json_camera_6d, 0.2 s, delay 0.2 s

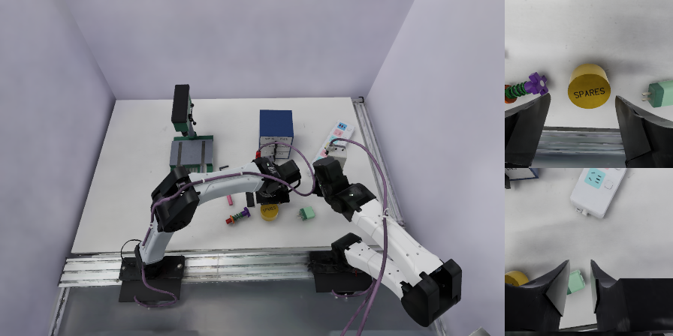R 229 50 912, 8 -30 95, 99 10 -5, 27. L 49 116 951, 0 19 98, 99 -11 2, 85. Camera 954, 1 -51 -86
{"right": {"position": [0.229, 0.050, 0.912], "rotation": [0.083, -0.949, -0.303, 0.994, 0.102, -0.049], "gripper": 0.027}, "left": {"position": [0.049, 0.116, 0.951], "rotation": [-0.112, -0.975, 0.190, 0.994, -0.110, 0.023], "gripper": 0.085}}

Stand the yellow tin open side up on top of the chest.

{"right": {"position": [0.229, 0.047, 0.911], "rotation": [0.095, -0.944, -0.315, 0.992, 0.115, -0.044], "gripper": 0.026}, "left": {"position": [0.059, 0.134, 0.948], "rotation": [-0.040, -0.963, 0.265, 0.999, -0.034, 0.028], "gripper": 0.087}}
